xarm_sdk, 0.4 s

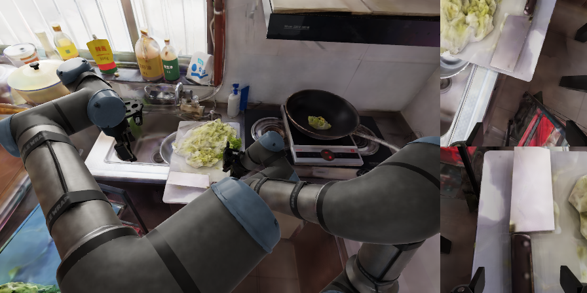R 459 70 84, 4 48 -88, 100 3 6, 83. L 410 378 307, 6 -17 -98, -94 -34 0, 87. Camera -63 77 906, 65 2 -76, 6 -100 3
right.set_servo_cartesian([459.5, 69.5, 84.3, 176.2, -28.7, 93.6])
right.set_gripper_position(802)
left.set_servo_cartesian([409.8, 377.7, 306.6, 179.7, -10.2, -70.1])
left.set_gripper_position(848)

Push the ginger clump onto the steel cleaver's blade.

right.set_servo_cartesian([440.9, -7.5, 154.0, 176.5, -28.4, 93.5])
right.set_gripper_position(849)
left.set_servo_cartesian([410.0, 377.6, 306.5, 179.7, -10.1, -70.1])
left.set_gripper_position(850)
